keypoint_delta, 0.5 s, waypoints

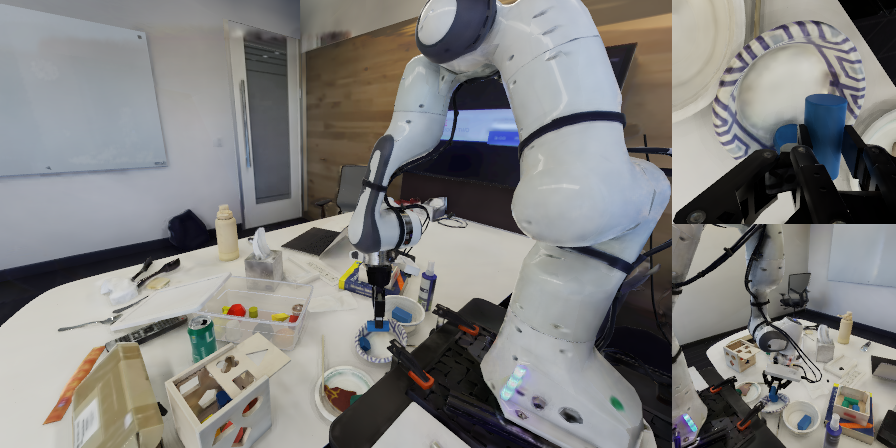R 137 506 617, 6 97 -25, -10 -25 -96, 28. Camera 610, 1 34 94, 100 -3 0

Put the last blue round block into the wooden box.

R534449642502496514532515573
